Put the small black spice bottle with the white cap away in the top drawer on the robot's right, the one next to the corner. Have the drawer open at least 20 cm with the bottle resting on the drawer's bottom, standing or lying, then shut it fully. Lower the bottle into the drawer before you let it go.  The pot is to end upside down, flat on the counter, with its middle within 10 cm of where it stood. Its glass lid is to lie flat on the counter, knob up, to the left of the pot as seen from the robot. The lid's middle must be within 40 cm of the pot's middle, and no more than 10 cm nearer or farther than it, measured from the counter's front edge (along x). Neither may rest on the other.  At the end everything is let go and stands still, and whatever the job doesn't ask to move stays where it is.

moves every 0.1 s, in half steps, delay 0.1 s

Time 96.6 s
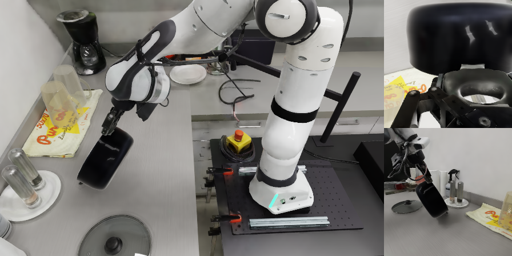C545 R427666411448585488477472407083e549550386

R507504493431610482490
R507506493428614482490
R508506491425618482490
R508506491424620481490
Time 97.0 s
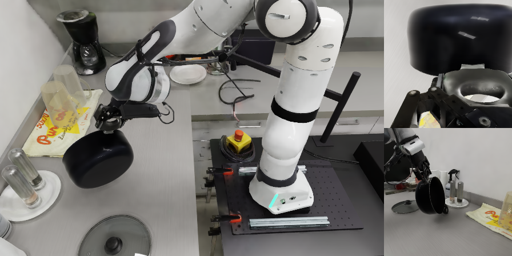C545 R427666411447584488431450448083e549550386

R509508492422620479490
R511510494422620479490
R512512495425616479490
R514516493426614478490
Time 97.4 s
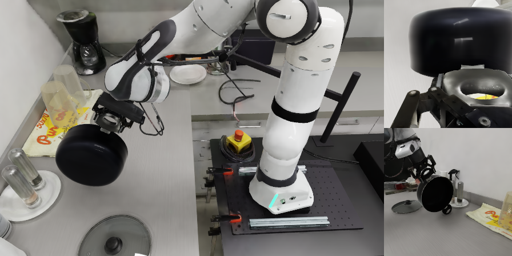C545 R426664411446583489416448518083e549550386

R517520493429606477490
R518524489431602479490
R520528486435590480490
R522530482441582480490
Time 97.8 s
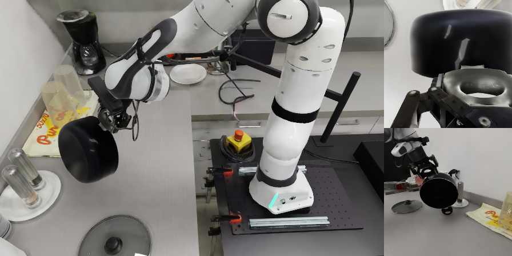C545 R425663413445583491441469575083e549549386

R523532477448568481490
R521534473452556482490
R545554476468534482490
R568572480478518480490
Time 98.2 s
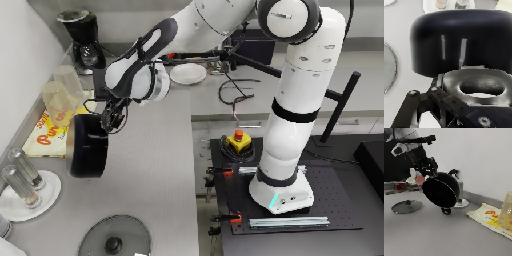C545 R425662415445583492472490595083e550549386

R575578481486506480490
R591594482489502479490
R598606483490498478490
R591602482492496479490
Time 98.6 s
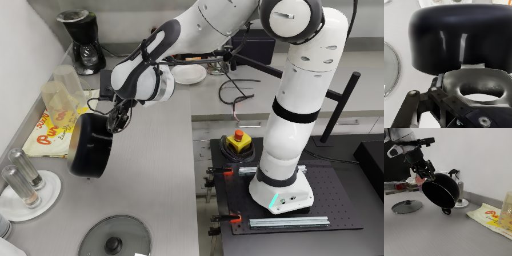C545 R432666416447585493478495597083e551549386

R500500500500500500490
R500500500
R490492499
R496498499
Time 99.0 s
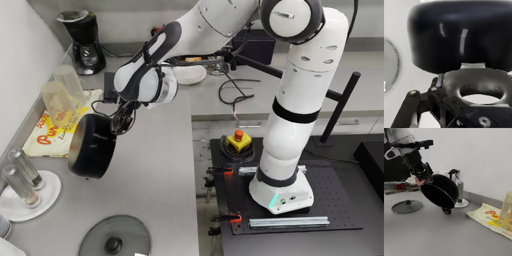C545 R433668417448585493479495598083e551549386

hold
R503504497
R503504497
R524516500496500496490
R544528504491502492490
R567548509491502489490
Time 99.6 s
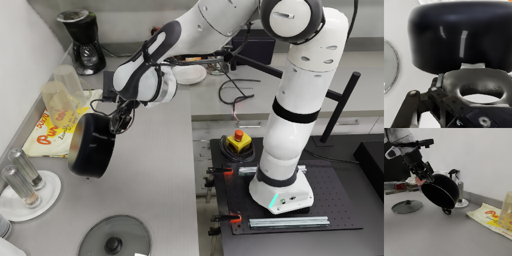C545 R433667417448585493479495598083e551549386

R589564512490502484490
R577556507492498488490
R580564504495496488490
R579568501495496488490
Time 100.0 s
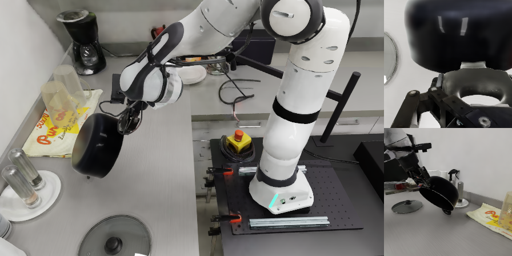C545 R441673420451587493482497598083e552549386

R576570498496496489490
R578580499496496489490
R578588499496494489490
R578594499498494487490
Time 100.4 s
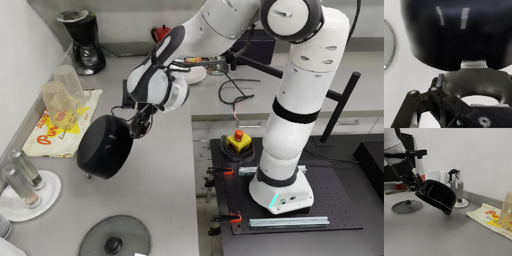C545 R449680422454588493482499598083e552549387

R574602501498494490490
R568606499498494490490
R564610497498494490490
R546588496498494493490
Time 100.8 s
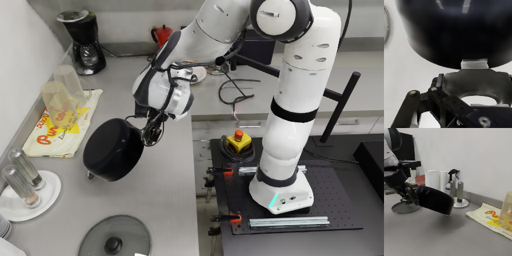C545 R459692423457590493483499598083e547551390

R539590495498494493490
R532592497498494496490
R534600498498494496490
R525584496497494497490
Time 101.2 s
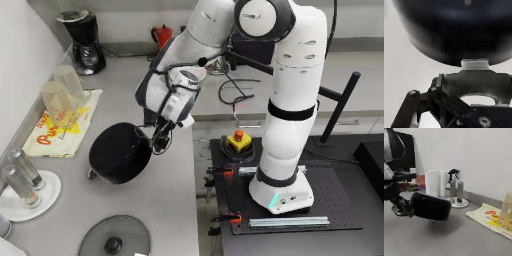C545 R466703424459591494483499599083e541554394

R521592497497492497490
R518594497499492499490
R517594496499494499490
R512580495499494499490
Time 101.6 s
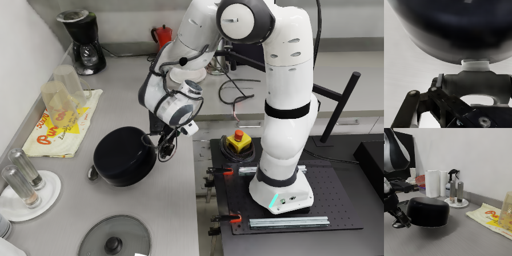C545 R470713425460591493482500598083e533559400

R508574494497494500490
R504564493499494501490
R502556491499494501490
R501548490
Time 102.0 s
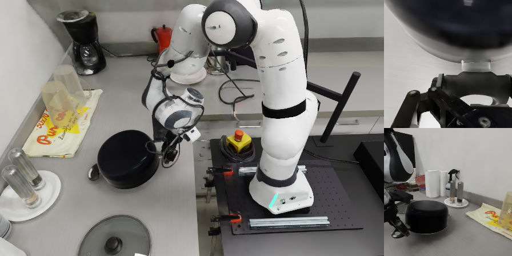C545 R472722426461592493482500598083e527564404

R499542489
R499538489
R499534489
R499534489
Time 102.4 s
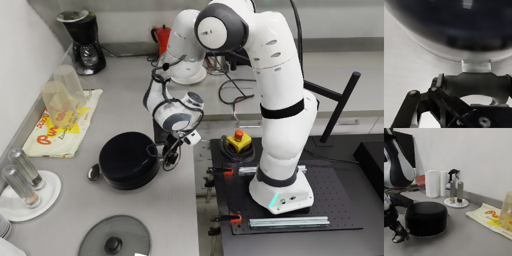C545 R472727426461592493482500598083e524567406

R502532489
R502528489
R502522489
R501518487
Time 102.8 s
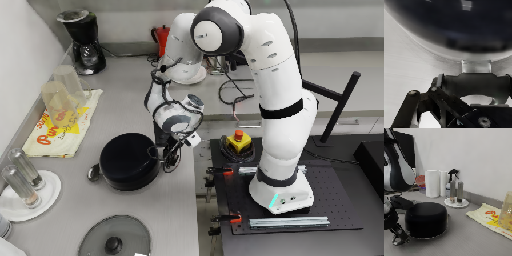C545 R473730426461592493482500598083e522569406

R501514487
R501512487
R501510490
R502508491
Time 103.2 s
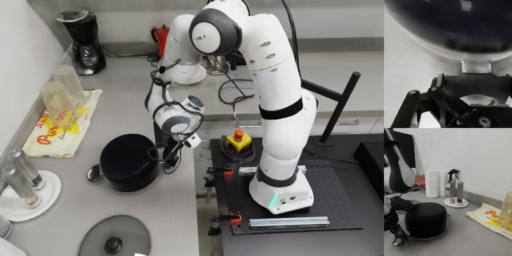C545 R472731425461592492481500598082e521570407

R502504494
hold
hold
hold
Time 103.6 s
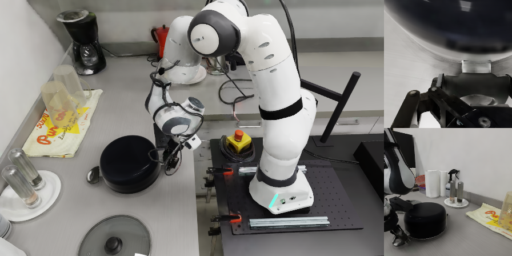C545 R472732424461592491480500598082e520570406

hold
R501502501
R501506501
R501508501
R501512501
R501510501
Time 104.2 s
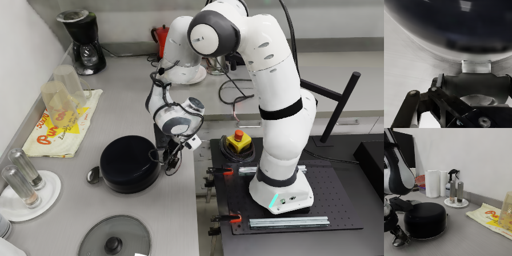C545 R472732424460591491480500598082e520571406

R501510501
R501506501500500500514
R501504501500500500505
R501502501500500500505
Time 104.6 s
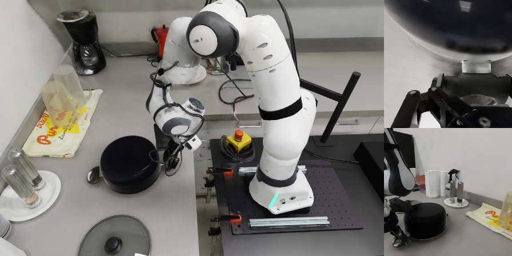C545 R472733424460591491479500598084e519571407

hold
R506480502
R510458504
R513426503
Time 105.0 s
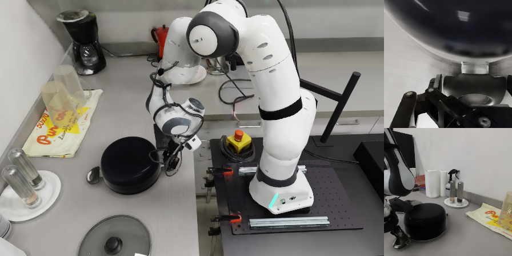C545 R472733425460591491479500598088e520570406

R520400502
R523376499
R525362498
R528354498
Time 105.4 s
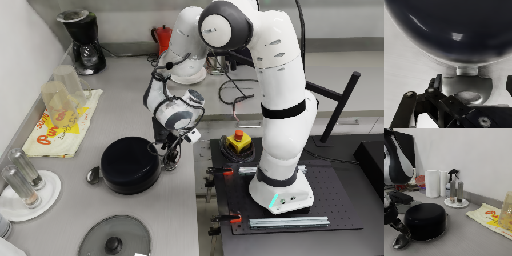C545 R471721425460591491478500598088e528563403

R532354497
R532392494500506497500
R531432492500506497500
R529468491
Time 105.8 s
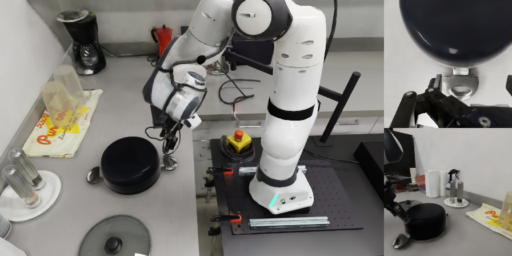C545 R472703426459591491478499598088e542553395

R524492494
R518500497
R514502499
R508498499
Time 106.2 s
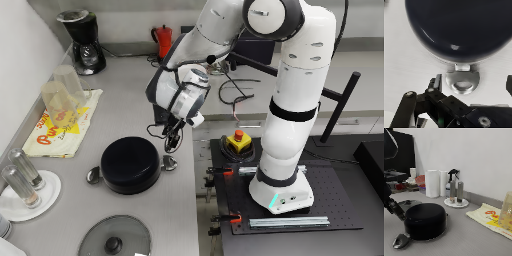C545 R474701425460591492479500598088e546551392

R503496500
R500494500
R499494499
hold
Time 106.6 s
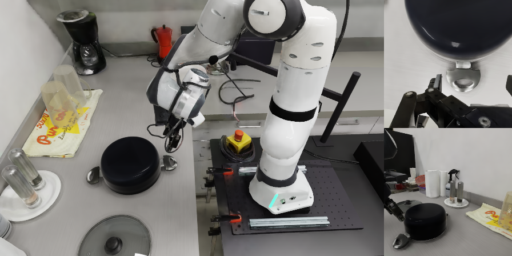C545 R475701425461592492480500598088e547551392

hold
hold
hold
hold
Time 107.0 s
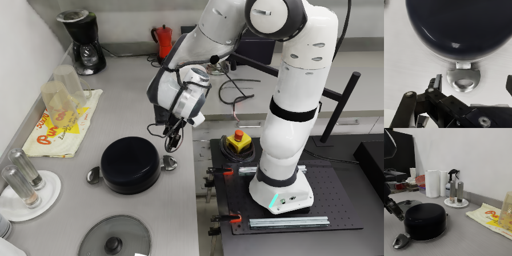C545 R475701425460591492480500598088e547551392

hold
hold
hold
hold
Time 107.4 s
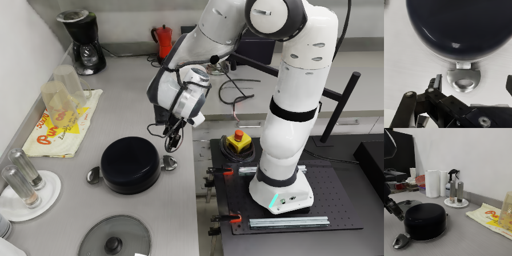C545 R475701425460591491480501598088e547551392

hold
hold
hold
hold
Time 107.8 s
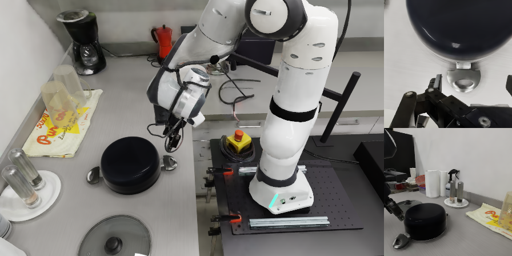C545 R475701425460591491480501598088e547551392

hold
hold
hold
hold
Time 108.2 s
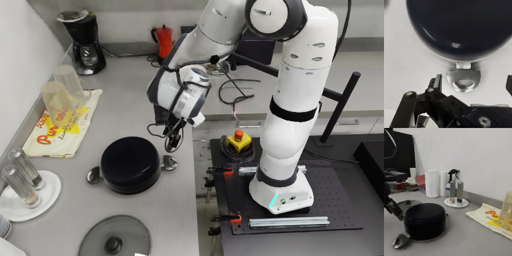C545 R475701425460591491480501598088e547551392

done
